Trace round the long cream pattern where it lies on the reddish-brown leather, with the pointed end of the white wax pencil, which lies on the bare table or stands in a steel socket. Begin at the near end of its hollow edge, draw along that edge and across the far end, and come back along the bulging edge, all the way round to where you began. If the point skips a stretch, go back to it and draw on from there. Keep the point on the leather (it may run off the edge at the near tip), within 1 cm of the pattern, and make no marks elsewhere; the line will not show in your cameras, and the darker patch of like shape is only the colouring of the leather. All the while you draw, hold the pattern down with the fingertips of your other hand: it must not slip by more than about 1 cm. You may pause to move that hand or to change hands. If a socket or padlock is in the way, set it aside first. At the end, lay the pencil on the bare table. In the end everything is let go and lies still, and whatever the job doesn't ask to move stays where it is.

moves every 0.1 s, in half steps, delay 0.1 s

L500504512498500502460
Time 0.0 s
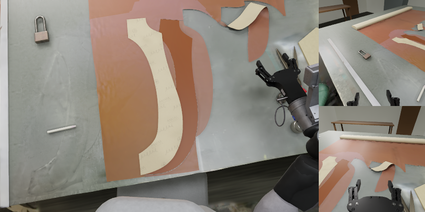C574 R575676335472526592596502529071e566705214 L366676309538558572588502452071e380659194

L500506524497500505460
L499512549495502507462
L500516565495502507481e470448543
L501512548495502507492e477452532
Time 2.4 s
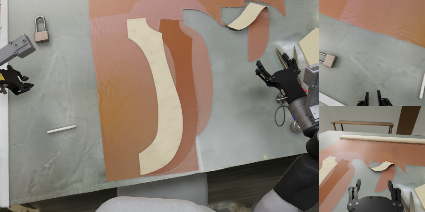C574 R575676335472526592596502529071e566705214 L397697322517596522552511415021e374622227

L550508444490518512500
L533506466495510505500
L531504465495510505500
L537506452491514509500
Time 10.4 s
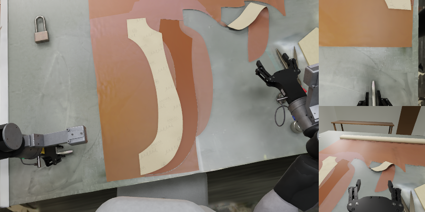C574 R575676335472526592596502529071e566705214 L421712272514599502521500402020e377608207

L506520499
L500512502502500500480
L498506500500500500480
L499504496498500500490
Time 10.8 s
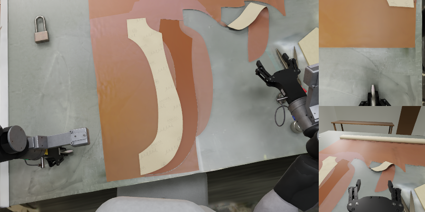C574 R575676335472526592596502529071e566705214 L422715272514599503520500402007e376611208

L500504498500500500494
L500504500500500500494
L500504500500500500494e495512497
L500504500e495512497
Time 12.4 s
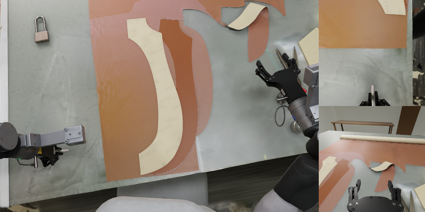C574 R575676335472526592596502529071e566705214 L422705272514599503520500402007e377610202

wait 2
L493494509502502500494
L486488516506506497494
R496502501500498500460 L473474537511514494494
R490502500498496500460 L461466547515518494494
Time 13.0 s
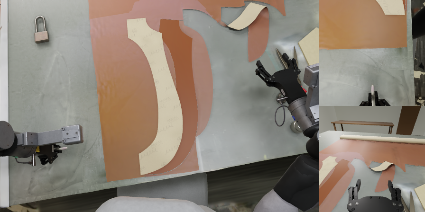C574 R575676335472526592596501529065e567705214 L421704274516599505516502401007e377609202

R492502499498496500470 L471476535512510496494
R490502500498494500489 L475476536512510498494e497512492
R486504500498492500500 L477468548516520496494e495516497
R488502502498494500500 L479470546515516494494
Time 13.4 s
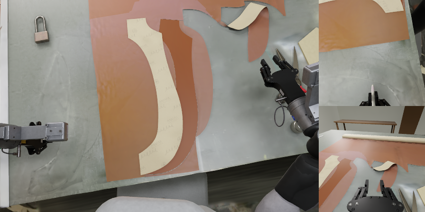C574 R573677334468528591594502533029e568704214 L414697284521597513502512401007e378610200

R482504503498490502500 L485472549517518495494
R474506502496486503500 L495468557524524496494
R470508501494484503500 L510468563528526498494
R464508500494482503500 L520472564528526500494
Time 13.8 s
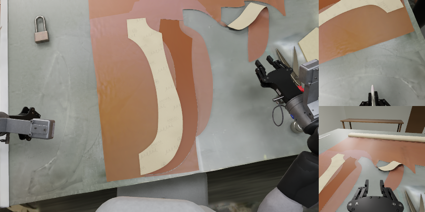C574 R569678334461529587592504539029e570704215 L413692293526594522489525404007e376612201

R462510502494480501500 L536478559528526500494
R460510502494478501500 L545482558529526502494
R460508502494480503500 L553486553525526502494
R458506504493482505500 L560490549525524502494
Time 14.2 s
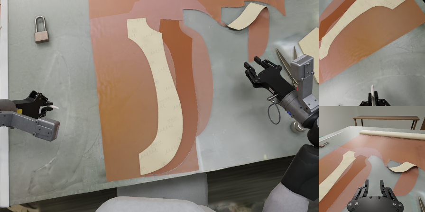C574 R561680334448532580585508552029e575702217 L419688305529589535472543414007e374618205

R470504503494488503500e531488507 L546494535518516501494
R472502504496488503500e533488507 L549498529514516502494
R468512501492486501500 L556498538519520505494
R468508503494486503500 L558498533517518503494
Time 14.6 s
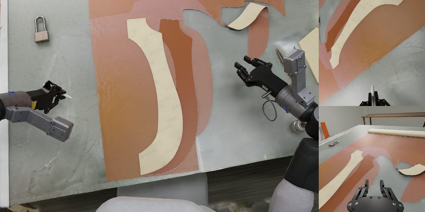C574 R553682335439534571578513561029e580700220 L430687315532584544458555428007e373626212

R466502503494488503500 L558500532517516503494
R462504506492486503500 L562500535519518505494
R464502504495486505500e523488519 L563500529517518503494
R466502505495488505500e523488517 L565500526515518504494
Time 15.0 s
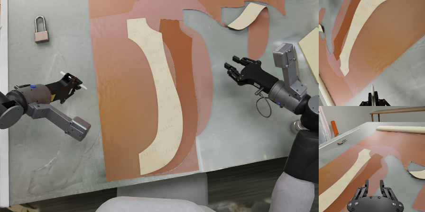C574 R547682335432535565573518566029e582699224 L440687321534580550449560439007e372634220

R462506506492488503500 L569502528517518505494
R461502508493488505500 L571500527517518503494
R461500508493490507500 L572502521515518504494
R460502506493490507500 L572504521515518506494
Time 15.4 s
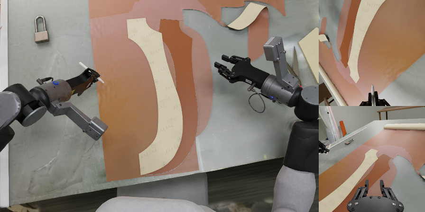C574 R540683336426535557566524571029e585697228 L452688327536575555439564453007e374645229

R457500507493488507500e510488525 L574504519515518506494e530564548
R457500509493488507500e510488527 L575504517515518506494e533564545
R461502510493490505500 L579508514515518504494
R457500509491492507500 L577510512515518506494
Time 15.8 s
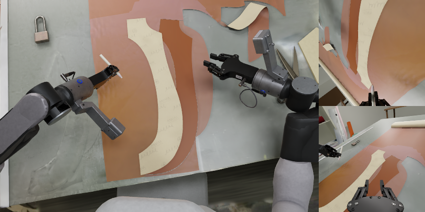C574 R530684338420534549559532575029e585696233 L468688332540569560430565471007e380657239

R470498505495494507500 L550506506509512503494
R471496507497494507500 L552504506509512503494
R463498510493494507500e497494521 L561504515513514508494
R455496509491492509500e494494525 L579508512513518508494
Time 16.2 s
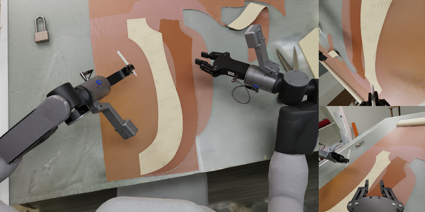C574 R525684339416532544554537575029e583696237 L478689334542566562426564482007e385662245

R475500506497494505500 L550504506509512505494
R469498507495496507500 L550506506509512503494
R457496511493494509500 L561506515513514506494
R455496511494494511500 L564508510511514506494
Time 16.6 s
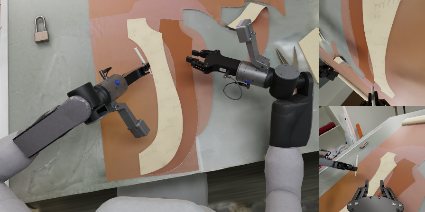C574 R516684341413529539549544576029e580695242 L491691337545562564421561496007e393667253

R453496511494494511500 L560504509511514506494
R448498514494494511500 L560506509511514506494
R444498515493494509500 L548506507509510505494
R450498514495496509500e481496521 L531504505505506503494e524514512
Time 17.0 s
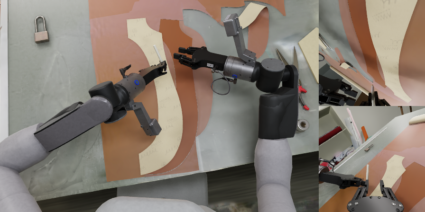C574 R508684343410525535543550575029e575696246 L501692338548560565419558507007e399669258

R469498509497498507500e494494513 L517502503e515512504
R477504508 L508502499
R475502508 L500502498
R475502506
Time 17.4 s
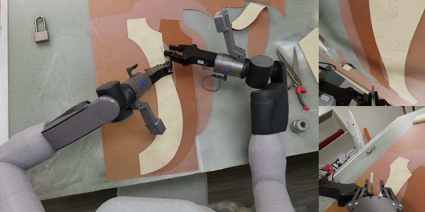C574 R502684345409523534540553574029e572695248 L504692339548559565418557509007e402671260

R481502505498498500500
R485502506
R488500504
R490502504
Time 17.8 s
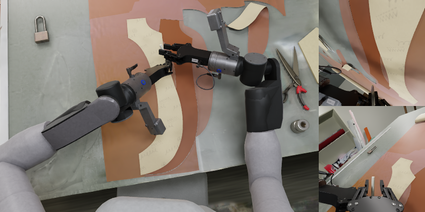C574 R498684346408523533540554574029e570695250 L504692339548559565418557509007e402671260

R488502504e507496503
R486502504e507496505
R490506504
R494502503500500500471
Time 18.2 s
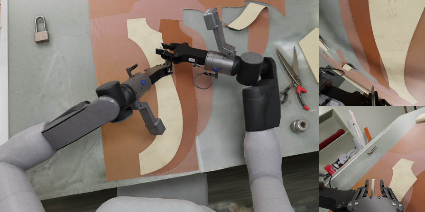C574 R496685347408523533540554574029e571694251 L504692339548559565418557509007e402671260

R496500503500500500471
R498498500500500500484
R503502504500500500494
R503502504502500500494
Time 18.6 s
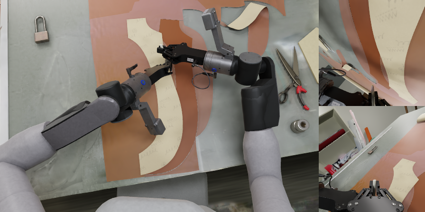C574 R495685347408522532539554574007e570694251 L504692339548559565418557509007e402671260

R503502504502502500494
R503502504
R503502504
R503502504
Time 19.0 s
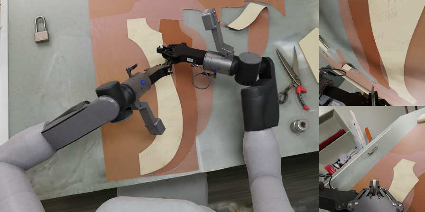C574 R495684347408522532539554575007e570694251 L504692339548559565418557509007e401671260

R503502504
R503502504
R503502504
R503502504
R503502504
R503502504
R503502504
R504502501 L502500500500502500522
R504502501 L502500500500502500522
R502500500 L500500502500500500517
hold
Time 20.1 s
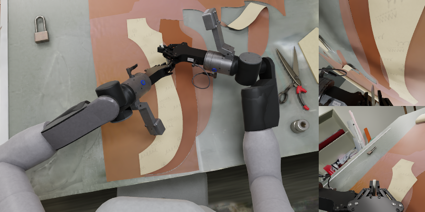C574 R496685347408522533540553575007e570694251 L504692339549559564418557509027e401671260

hold
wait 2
L495492491
L487484482
L475472469495500495500
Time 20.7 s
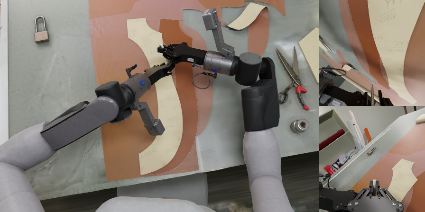C574 R496685347408522533540553575007e570694250 L503691337548559564418557509027e400670259

L466468463490500489500
R500496500502498500494 L468482479483498482500
R502492502504498497494 L479500493476498477500
R503486504508500497494 L480510503474496476500
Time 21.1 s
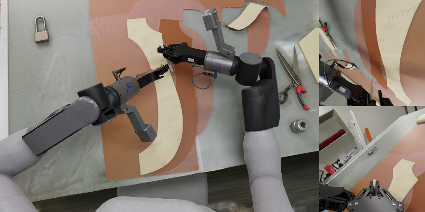C574 R496684347408522532539553575007e571694251 L499687332556561556426567501027e394668254

R503484504510500496494 L479510505474496474500
R504478501512498496494e523488506 L480510503472498474500
R505474503516498496494e528486510 L481508505472496476500
R507470503519498493494 L483504507474496476500
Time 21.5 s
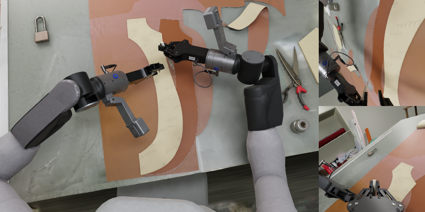C574 R497680347408521534540545580007e574693252 L496688332567559545440579485027e392668251

R506468501519496493494 L487502506474498476500
R509464503519496493494 L487500506472498476500
R509462505521498493494 L489498508472496474500
R507460503523498494494 L493496507472496474500e512518496
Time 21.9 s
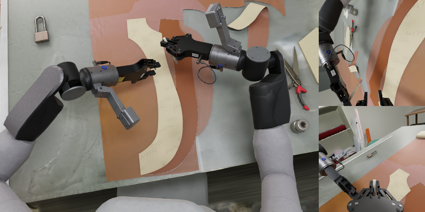C574 R498674348409521535540532586007e578690253 L494687333577554535456584468027e392670250

R504462499521496495494 L495494507474498474500e514520500
R504464499521496493494 L497490507474498474500
R504464501523496492494 L497490509472498474500
R504464499523496494494 L501484508472498474500
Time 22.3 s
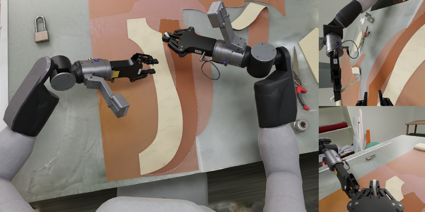C574 R499667348408519535539518590007e580688254 L494685334585545527471583452027e394672250

R504466499521498495494 L502484510474498476500
R502466498521498495494 L502480510474498476500
R502464498521496495494 L504476512472498474500
R502466498521496493494 L506472513472498474500
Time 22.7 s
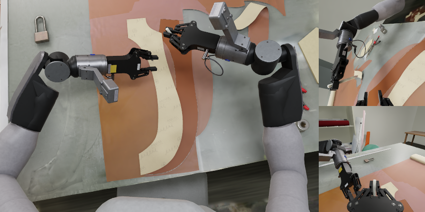C574 R500660347408517536537501593007e583686256 L495681335593531518488574434027e397674252

R502466498523498492494 L508472513474498474500
R499466496523498494494 L510468513474498474500
R499468496521496495494 L510468513472498474500
R499468496521496495494 L512466514472498476500
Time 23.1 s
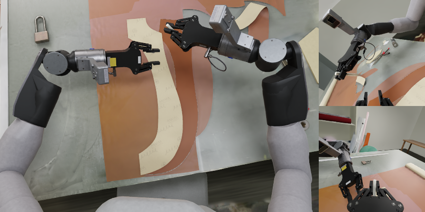C574 R500654347408515537535486593007e585684257 L497675337597518515501562421027e400676254

R499468496521498495494 L514462514474498476500
R497470494521498495494 L516458514474498474500
R497472494519498495494 L516458514474498474500
R497476496517498495494 L519458515474498474500
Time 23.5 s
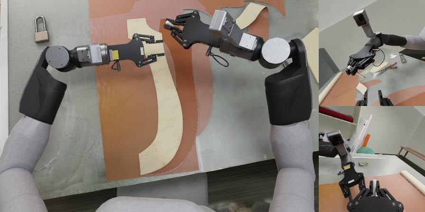C574 R500648345408513537532470590007e586682258 L500666340599501514513541410027e405678256

R497478496516498496494 L519458515474498476500
R500486498510498498494 L511474508483500484500
R500488498508498499494 L507478507488500488500
R500490500508500499494 L507478509486498486500
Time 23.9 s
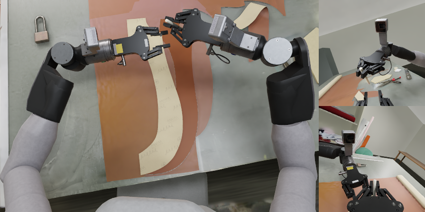C574 R500645345408511537530462587007e587682258 L503659342598490515517526405027e409680257

R500490500508500499494 L509478509486498486500
R498492500 L507486503491500491500
R500494500 L507486503493500493500
R500494500504500497494 L505486503493500493500
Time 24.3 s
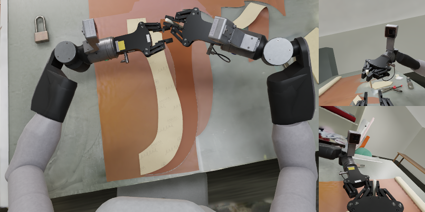C574 R500644345408511537530459586007e587681258 L504656344597484517520517403027e411681258

R500494500 L504486501493500493500
R498492500504500499494 L505488503493498493500
R498494500 L504492501495500495500
R498494498504500499494 L504492499495500497500
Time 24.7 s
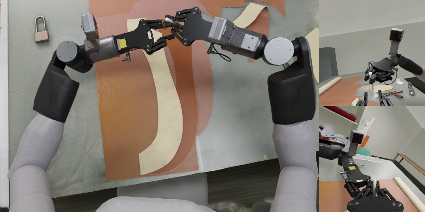C574 R500643345408511537530457585007e587681259 L506653344596481518520511403027e412682258

R498492498506500499494 L503490504495500495500
R498494500 L502490502
hold
hold
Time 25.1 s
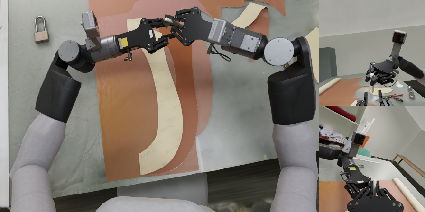C574 R500642344408510538529455584007e587681259 L506652345596479518521509403027e413682258

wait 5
L508500501
L519498503
L523496505
L521496505500500502500
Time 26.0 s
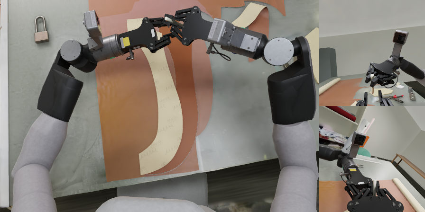C574 R500642344408510538530455584007e587681259 L508651345596478519521508403027e414683259

L519498503
L516498501
L510500502
L509500503
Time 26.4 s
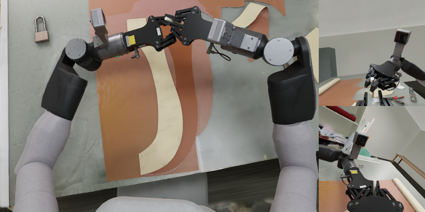C574 R500642344408510538530455584007e587681259 L511651346596479518521508403027e416682260

L510500502
L514498502500500502500
L510500502
L506500501500498502473
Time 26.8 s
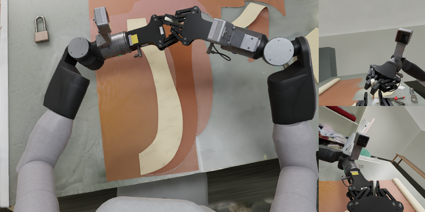C574 R500642344408510538530455584007e587681259 L513650346596479519521508403027e417682261

L502502502500498502473
L502500498502500502484
L500502498502500502494
L500502498500500502494
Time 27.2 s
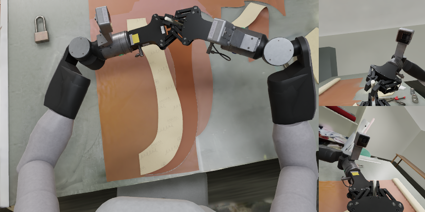C574 R499642344408510538529455584007e587681259 L513650346596480519521509403007e417682261

L500502500500500500494
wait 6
R502500500500500500522
R502500500500500500522
R500500500500500500517
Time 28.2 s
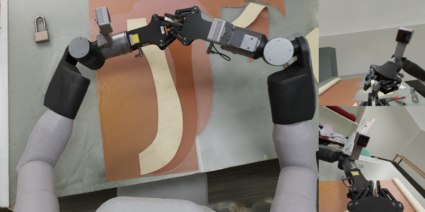C574 R500642344408510538530455584018e587681259 L513651347596480519521509403007e417682261

hold
hold
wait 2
R511498494
R523498490
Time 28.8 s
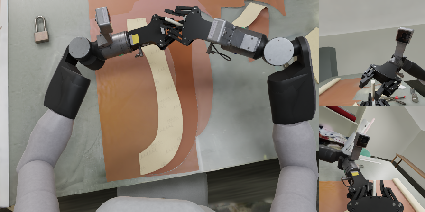C574 R500642344408510538529455584028e588681258 L513651347596480519521509403007e417682261

R543506479498498498500
R556514467495498497500
R539512480
R520532475493498493507 L499502494500502502494
